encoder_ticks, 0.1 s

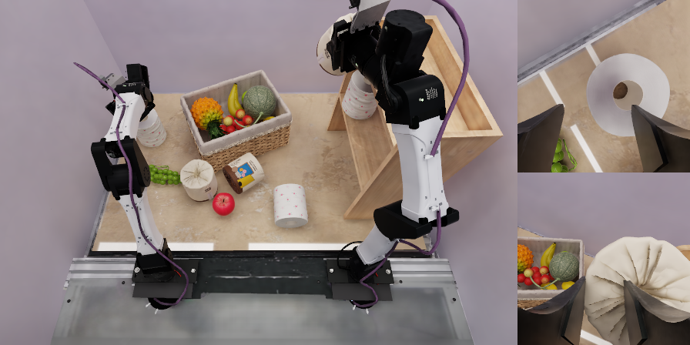R joints 22 96 141 -52 2 -10, 396 -165 537, 94 33 -12, 35 -92 16, 36. L joints 9 122 112 -48 -35 -42, 495 454 163, 35 64 -69, 87 -49 -1, 70. Camera -159 8 945, 48 0 -88, 0 -100 0
2299,3135,3651,1461,2068,1939,36,2146,3431,3322,1506,1644,1571,70

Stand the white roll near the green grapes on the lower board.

2300,3121,3651,1511,2064,1930,0,2146,3431,3322,1506,1644,1571,70
